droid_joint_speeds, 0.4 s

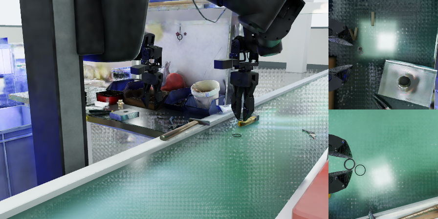R joints -10 -65 25 -104 40 -48 75, 312 -348 74, 0 0 -100, 30 95 0, 24. L joints -48 37 -73 -95 -47 -28 -83, 370 120 32, 4 9 -99, -6 99 9, 41. Camera -711 -795 364, 77 60 -24, 61 -79 0

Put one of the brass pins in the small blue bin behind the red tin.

[0.00, 0.00, 0.00, 0.00, 0.00, 0.00, 0.00, 1.00, 0.32, -0.34, 0.29, -0.02, -0.11, 0.02, -0.23, 0.54]
